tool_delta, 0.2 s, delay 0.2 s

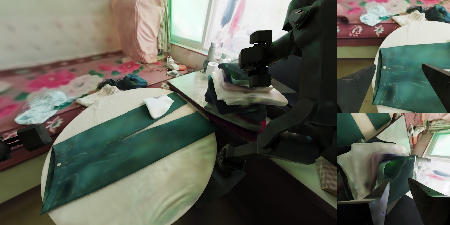R 316 175 446, 1 66 75, -1 -75 66, 34. L -440 290 166, -40 66 63, 84 0 54, 86. Camera 561, 0 69 72, 100 0 0

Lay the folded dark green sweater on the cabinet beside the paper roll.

R451479495499491512499 L500500500500500500500
